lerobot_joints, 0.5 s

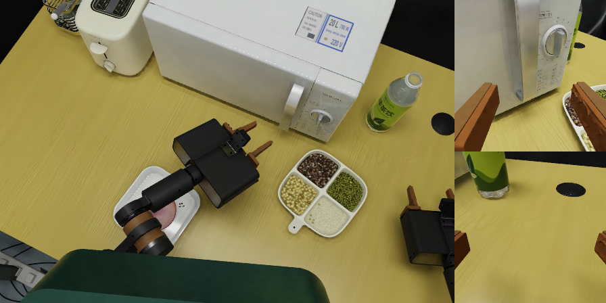R joints 79 -92 76 120 -28 -26 -156, 347 -420 68, 93 2 -38, 1 -100 -3, 72. L joints -92 -109 154 -115 27 48 -1, 408 -57 160, 64 -72 -26, -75 -67 0, 40. Camera 123 -21 886, 32 3 -95, 9 -100 0
{"right_j1.pos": 78.9, "right_j2.pos": -91.7, "right_j3.pos": 76.3, "right_j4.pos": 119.8, "right_j5.pos": -28.4, "right_j6.pos": -26.5, "right_j7.pos": -156.0, "right_grip.pos": 100, "left_j1.pos": -92.3, "left_j2.pos": -108.6, "left_j3.pos": 154.1, "left_j4.pos": -115.4, "left_j5.pos": 26.6, "left_j6.pos": 48.1, "left_j7.pos": -0.6, "left_grip.pos": 56}

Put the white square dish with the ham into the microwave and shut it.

{"right_j1.pos": 78.7, "right_j2.pos": -91.2, "right_j3.pos": 76.6, "right_j4.pos": 119.9, "right_j5.pos": -28.0, "right_j6.pos": -26.2, "right_j7.pos": -155.9, "right_grip.pos": 100, "left_j1.pos": -97.5, "left_j2.pos": -117.0, "left_j3.pos": 147.3, "left_j4.pos": -100.2, "left_j5.pos": 23.4, "left_j6.pos": 41.0, "left_j7.pos": 1.3, "left_grip.pos": 54}
